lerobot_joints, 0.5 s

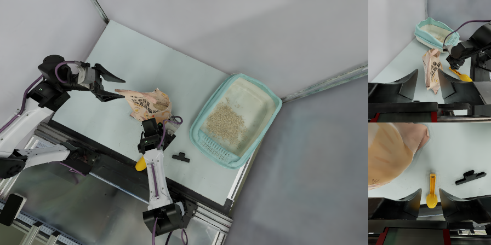R joints 42 106 79 -55 10 57, 264 -69 84, 23 -4 -97, -26 -97 -2, 52. L joints -6 86 73 -8 56 16, 389 134 308, 44 -88 -19, -89 -45 3, 57. Camera 313 -176 907, 11 4 -99, 44 -90 1
{"right_j1.pos": 41.8, "right_j2.pos": 106.2, "right_j3.pos": 79.3, "right_j4.pos": -54.9, "right_j5.pos": 10.3, "right_j6.pos": 56.5, "right_grip.pos": 59, "left_j1.pos": -6.0, "left_j2.pos": 86.0, "left_j3.pos": 73.2, "left_j4.pos": -8.2, "left_j5.pos": 56.4, "left_j6.pos": 15.9, "left_grip.pos": 66}

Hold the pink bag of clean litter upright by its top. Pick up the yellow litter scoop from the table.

{"right_j1.pos": 42.1, "right_j2.pos": 106.1, "right_j3.pos": 78.9, "right_j4.pos": -56.6, "right_j5.pos": 9.7, "right_j6.pos": 58.2, "right_grip.pos": 57, "left_j1.pos": -6.0, "left_j2.pos": 86.1, "left_j3.pos": 75.5, "left_j4.pos": -9.8, "left_j5.pos": 58.9, "left_j6.pos": 17.9, "left_grip.pos": 65}
